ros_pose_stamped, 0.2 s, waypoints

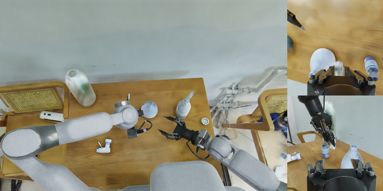R 380 -52 120, 53 80 -29, 83 -55 1, 69. L 438 65 112, 35 -14 -93, -12 97 -19, 21. Camera 51 58 1198, 41 -3 -91, -7 -100 0
right_pose: {position: {x: 0.3796, y: -0.0517, z: 0.1197}, orientation: {x: -0.705, y: -0.383, z: -0.528, w: 0.280}}
right_gripper: {position: 0.0693}
left_pose: {position: {x: 0.4378, y: 0.0654, z: 0.1118}, orientation: {x: -0.077, y: 0.979, z: -0.086, w: 0.171}}
left_gripper: {position: 0.0210}

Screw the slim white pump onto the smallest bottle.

right_pose: {position: {x: 0.4027, y: 0.0617, z: 0.0816}, orientation: {x: -0.699, y: -0.384, z: -0.532, w: 0.284}}
right_gripper: {position: 0.0700}
left_pose: {position: {x: 0.4540, y: 0.1291, z: 0.1298}, orientation: {x: -0.036, y: 0.948, z: -0.042, w: 0.312}}
left_gripper: {position: 0.0000}
